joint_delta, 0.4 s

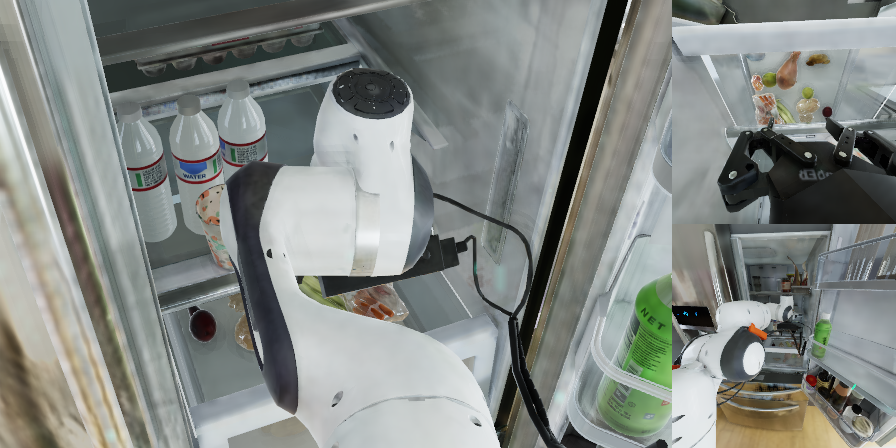R joints 6 27 -20 -74 15 116 -15, 761 -101 237, 29 0 -96, 0 100 0, 88. Camera 133 98 950, 69 -22 -69, -30 -95 0

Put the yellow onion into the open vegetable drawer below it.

R500495500494500506499500
